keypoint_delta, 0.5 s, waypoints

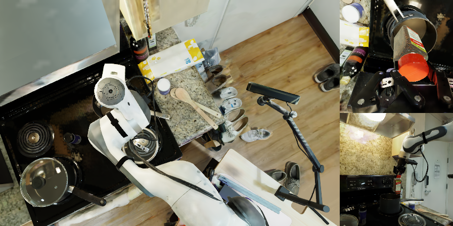R -217 880 256, -21 94 26, -76 1 -65, 56. Camera 1223, 0 98 20, 100 0 0

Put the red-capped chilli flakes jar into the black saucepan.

R453554510467501472526499523
